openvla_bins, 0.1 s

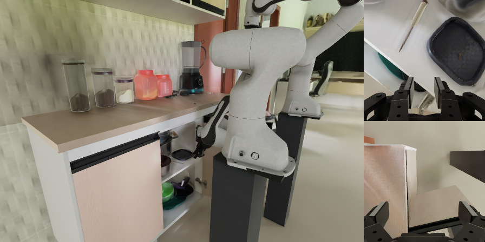R 447 -473 1289, -1 96 29, 76 20 -62, 85. L 86 205 1179, -47 68 56, 8 -60 79, 26. Camera 603, 0 -96 -29

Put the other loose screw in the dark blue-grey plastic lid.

128 128 128 128 128 128 255 142 117 116 119 139 124 79
